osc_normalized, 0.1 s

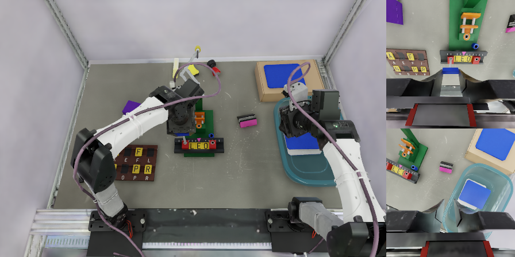R 272 -265 200, 64 31 -71, 43 -90 0, 30. L 279 78 147, 34 -2 -94, 5 -100 3, 43. Camera -167 8 959, 49 4 -87, 1 -100 -4

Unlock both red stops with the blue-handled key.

[0.000, 0.000, 0.000, 0.000, 0.000, 0.000, 0.33, 0.000, 0.000, 0.000, 0.000, 0.000, 0.000, 0.28]
